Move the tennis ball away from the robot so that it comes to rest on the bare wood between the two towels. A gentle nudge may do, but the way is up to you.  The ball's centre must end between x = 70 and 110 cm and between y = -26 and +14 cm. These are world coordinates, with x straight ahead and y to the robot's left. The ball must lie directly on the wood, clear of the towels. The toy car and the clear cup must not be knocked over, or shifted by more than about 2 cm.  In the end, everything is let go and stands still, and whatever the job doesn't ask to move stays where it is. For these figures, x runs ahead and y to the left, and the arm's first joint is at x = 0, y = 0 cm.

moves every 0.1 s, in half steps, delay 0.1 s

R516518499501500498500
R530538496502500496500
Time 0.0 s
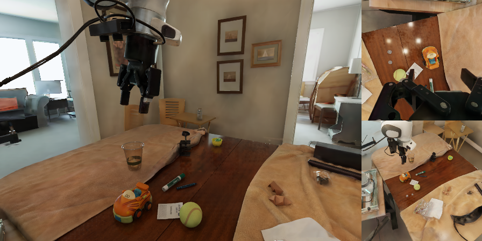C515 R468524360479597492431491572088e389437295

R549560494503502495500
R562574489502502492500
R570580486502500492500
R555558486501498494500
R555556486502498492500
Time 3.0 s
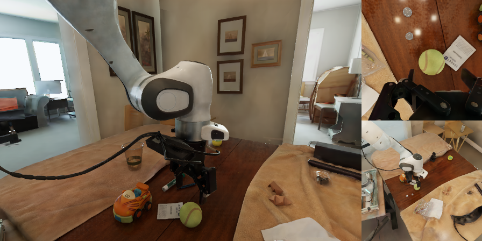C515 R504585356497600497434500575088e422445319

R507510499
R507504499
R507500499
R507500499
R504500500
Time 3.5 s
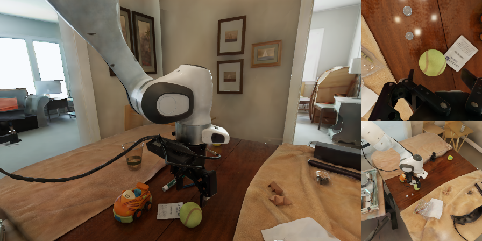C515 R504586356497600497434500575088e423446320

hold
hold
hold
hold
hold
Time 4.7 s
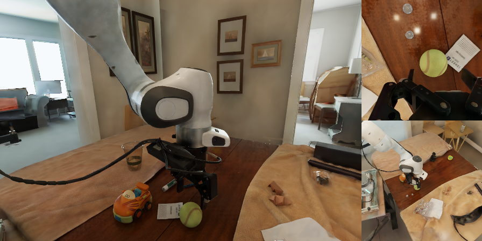C515 R504589356498600499433499575088e424446321

R499560497
R501552498
R503538499
R504526502
R504516502
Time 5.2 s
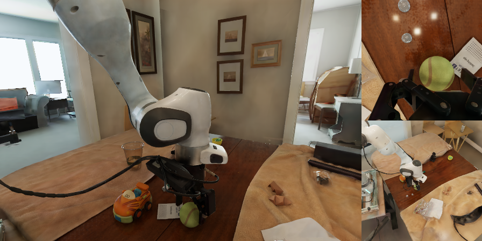C515 R503599355497600498434500575088e430450324

R505510503
R505508503
R505506503
R505504503
R505502504
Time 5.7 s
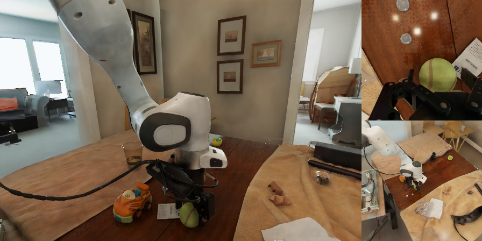C515 R503601355497600498434500575088e431451325

R505500504
R505500503
R505500503500500500460
R505500503500500500460
R504500502500500500460
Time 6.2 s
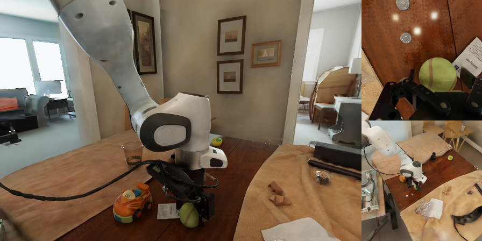C515 R503601355498600498433500575081e431451325

R502500501500500500460
R500500500500500500460
R499500497500500500460
R499500497500500500460
R499500497500500500460
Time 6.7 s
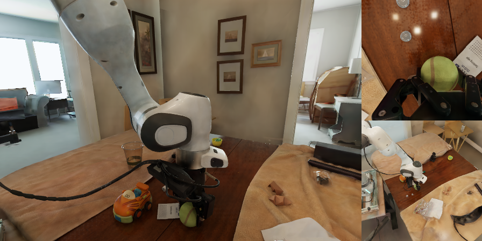C515 R504601355498600499433500575065e431451325

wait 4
R499484497
R499470497
R498440499
R498412499
R495394497
R494384495
R490412493
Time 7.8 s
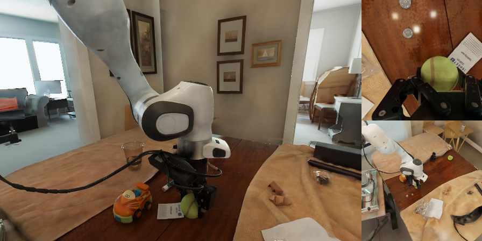C515 R505591356498600500433498575065e427448322

R488442492
R486470491
R484486491493502501490
R484490491493502501490
R487488494
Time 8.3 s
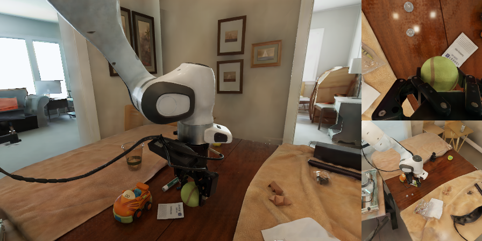C515 R505585355497600499433499574065e423445319

R489488499
R493490501
R496494500
hold
hold
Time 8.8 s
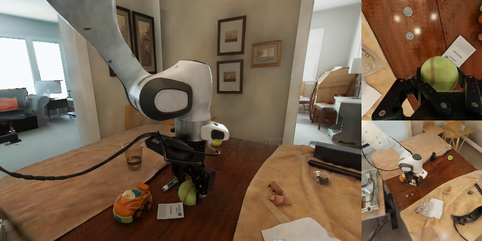C515 R504583355498600498434500575065e421444319

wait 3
R515488520
R526476539501500498490
R541470563503500497490
R553468580504500495490
R558474589504500495490
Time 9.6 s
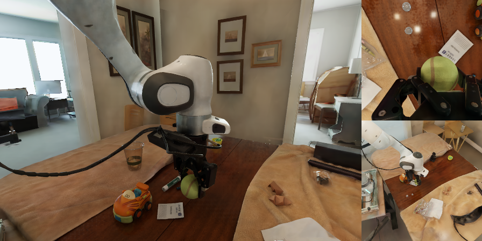C515 R507579361500600499434500575065e421445320

R563488593506500496490
R564500596506500496490
R567508597506500496490
R551514576
R552516579506502501490
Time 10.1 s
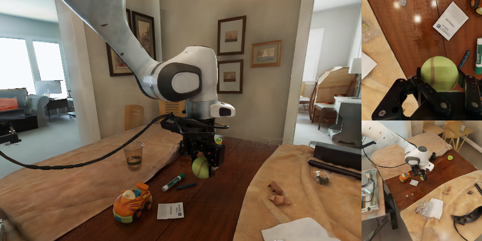C515 R516574375505600502433502574065e424447324

R554516584506502501490
R560514594509502500490
R547516579506502501490
R550522583506502501490
R553526586507502499490
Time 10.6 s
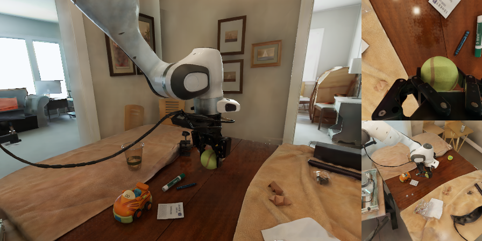C515 R524574386508600504433502574065e429452330

R559528596510502498490
R547528579509500500490
R549538580509500500490
R552546583509502500490
R558552593510502498490
